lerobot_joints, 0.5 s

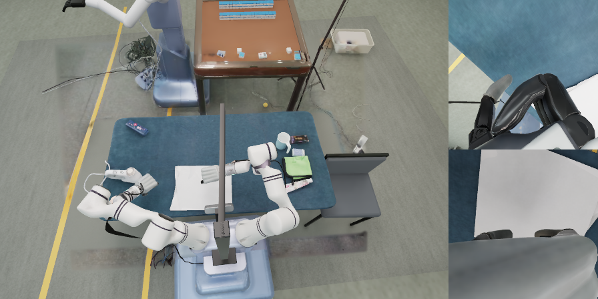R joints 106 -80 -35 -93 -85 65 -17, 308 50 150, 2 3 -100, -22 98 2, 33, tips -17 94 120, -31 122 144, -28 70 86, -43 79 73, -62 80 69. L joints -34 -54 19 -87 104 62 14, 285 393 94, -22 -4 -97, 74 -66 -14, 34, tips 19 93 119, 43 120 144, 33 78 77, 44 84 63, 57 82 49. Camera -166 0 1375, 47 -3 -88, -7 -100 -1
{"right_j1.pos": 106.4, "right_j2.pos": -79.8, "right_j3.pos": -34.5, "right_j4.pos": -93.0, "right_j5.pos": -84.5, "right_j6.pos": 64.5, "right_j7.pos": -16.9, "right_grip.pos": 31, "right_thumb_x.pos": -16.7, "right_thumb_y.pos": 94.3, "right_thumb_z.pos": 120.5, "right_index_x.pos": -31.5, "right_index_y.pos": 122.3, "right_index_z.pos": 143.7, "right_middle_x.pos": -27.6, "right_middle_y.pos": 70.0, "right_middle_z.pos": 85.8, "right_ring_x.pos": -43.3, "right_ring_y.pos": 79.1, "right_ring_z.pos": 73.4, "right_little_x.pos": -61.9, "right_little_y.pos": 79.8, "right_little_z.pos": 68.8, "left_j1.pos": -34.4, "left_j2.pos": -54.4, "left_j3.pos": 19.3, "left_j4.pos": -86.8, "left_j5.pos": 104.2, "left_j6.pos": 62.5, "left_j7.pos": 14.0, "left_grip.pos": 34, "left_thumb_x.pos": 18.6, "left_thumb_y.pos": 92.6, "left_thumb_z.pos": 118.8, "left_index_x.pos": 42.8, "left_index_y.pos": 120.2, "left_index_z.pos": 144.0, "left_middle_x.pos": 32.9, "left_middle_y.pos": 78.5, "left_middle_z.pos": 77.1, "left_ring_x.pos": 43.9, "left_ring_y.pos": 84.5, "left_ring_z.pos": 63.2, "left_little_x.pos": 56.7, "left_little_y.pos": 81.9, "left_little_z.pos": 49.1}

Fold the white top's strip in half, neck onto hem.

{"right_j1.pos": 99.2, "right_j2.pos": -73.3, "right_j3.pos": -39.0, "right_j4.pos": -93.4, "right_j5.pos": -94.5, "right_j6.pos": 70.0, "right_j7.pos": -15.9, "right_grip.pos": 38, "right_thumb_x.pos": -16.5, "right_thumb_y.pos": 94.7, "right_thumb_z.pos": 119.8, "right_index_x.pos": -31.5, "right_index_y.pos": 122.2, "right_index_z.pos": 143.7, "right_middle_x.pos": -27.6, "right_middle_y.pos": 70.0, "right_middle_z.pos": 85.8, "right_ring_x.pos": -43.3, "right_ring_y.pos": 79.1, "right_ring_z.pos": 73.4, "right_little_x.pos": -62.0, "right_little_y.pos": 79.8, "right_little_z.pos": 68.8, "left_j1.pos": -34.4, "left_j2.pos": -54.4, "left_j3.pos": 19.3, "left_j4.pos": -86.8, "left_j5.pos": 104.2, "left_j6.pos": 62.5, "left_j7.pos": 14.0, "left_grip.pos": 40, "left_thumb_x.pos": 18.6, "left_thumb_y.pos": 92.7, "left_thumb_z.pos": 118.8, "left_index_x.pos": 42.8, "left_index_y.pos": 119.7, "left_index_z.pos": 143.8, "left_middle_x.pos": 32.9, "left_middle_y.pos": 78.5, "left_middle_z.pos": 77.1, "left_ring_x.pos": 43.9, "left_ring_y.pos": 84.5, "left_ring_z.pos": 63.2, "left_little_x.pos": 56.7, "left_little_y.pos": 81.9, "left_little_z.pos": 49.0}
